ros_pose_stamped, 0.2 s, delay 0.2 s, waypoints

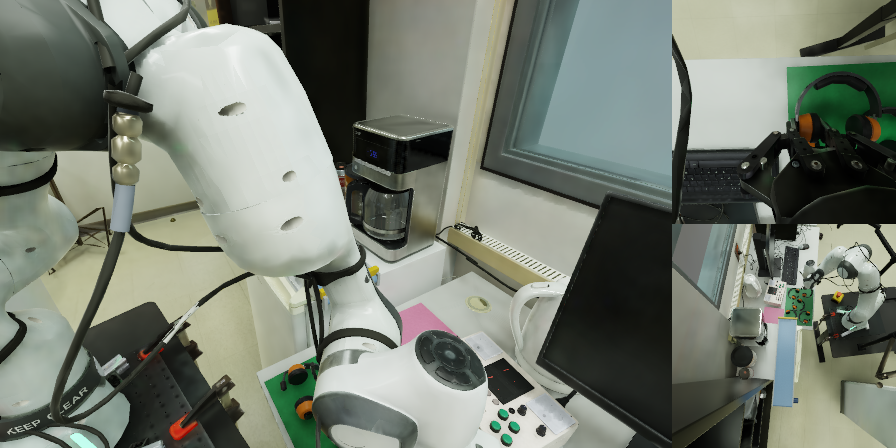R 323 -419 80, -2 -1 -100, 24 97 -1, 35. Camera 106 -503 697, 59 64 -50, 73 -68 -1
pose: {position: {x: 0.3233, y: -0.4188, z: 0.0805}, orientation: {x: -0.119, y: -0.993, z: 0.006, w: 0.010}}
gripper: {position: 0.0353}

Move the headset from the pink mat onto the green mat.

pose: {position: {x: 0.3265, y: -0.4144, z: 0.0841}, orientation: {x: -0.112, y: -0.994, z: -0.001, w: 0.003}}
gripper: {position: 0.0004}
